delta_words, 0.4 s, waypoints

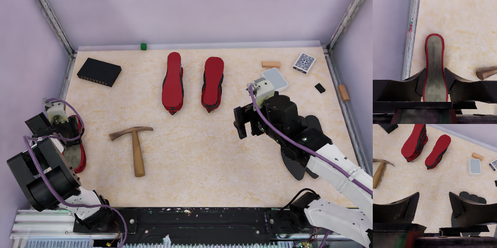R 166 759 443, -36 52 77, 90 0 43, 87. L -458 919 467, -12 70 70, 99 0 17, 53. Camera 956, -3 87 49, 100 3 0

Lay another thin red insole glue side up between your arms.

R right 35 down 21 away 5 tipnear 2 cw 4 tipright 3 close 7 L up 27 tipaway 0 close 23
